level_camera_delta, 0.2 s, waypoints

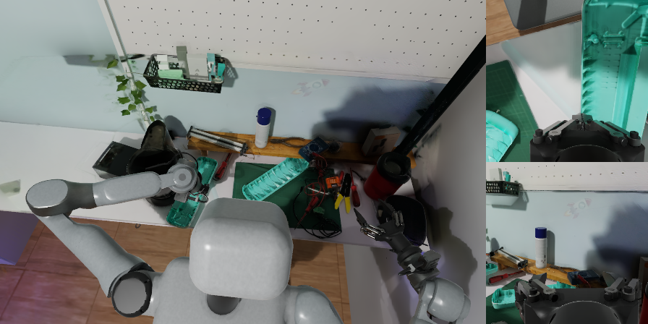R 413 824 398, -34 20 92, 93 -6 36, 89. L -133 1055 560, 15 94 29, -95 6 32, 2. Camera 1119, 2 83 56, 100 -2 0

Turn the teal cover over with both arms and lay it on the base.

R484493512504497498496 L508472507499498493498
